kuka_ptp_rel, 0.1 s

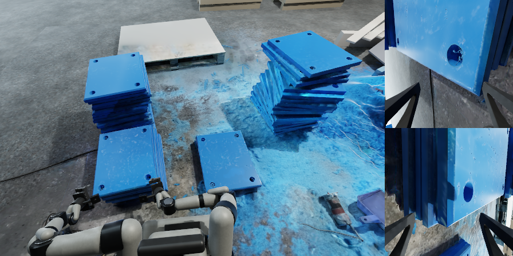R joints -35 16 -87 -116 -27 66 -9, 364 155 250, 64 44 -63, 66 10 75, 89. L joints -51 87 -87 -73 4 -32 11, 353 517 273, 76 -13 -64, -65 -19 -74, 88. Camera -53 -66 1318, 62 -4 -78, -9 -100 -2

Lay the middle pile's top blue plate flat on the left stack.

R: PTP_REL {A1 0.06, A2 -0.05, A3 0.19, A4 0.29, A5 -0.01, A6 -0.29, A7 -0.02}
R: GRIP(89.8)
L: PTP_REL {A1 0.25, A2 -0.19, A3 0.22, A4 0.46, A5 0.02, A6 -0.16, A7 -0.13}
L: GRIP(86.7)
